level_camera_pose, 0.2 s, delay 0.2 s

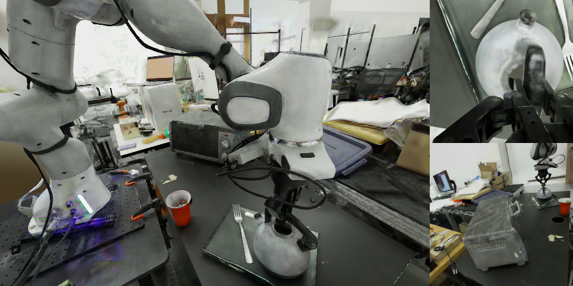R 133 347 305, -1 100 1, 74 0 68, 21. Camera 485, -3 42 91, 100 8 0
R533587326499600501574500568021

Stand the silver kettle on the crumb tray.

R536590325500600500573500568058
